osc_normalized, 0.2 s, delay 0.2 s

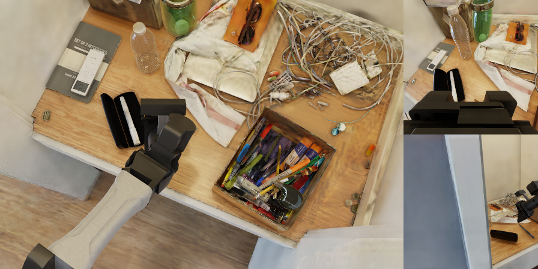R 532 14 91, 59 45 -67, 49 -86 -15, 22. Camera 360 -186 1007, 23 11 -97, 45 -89 0

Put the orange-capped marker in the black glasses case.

[0.025, -0.149, 0.071, -0.085, -0.025, -0.119, 0.37]
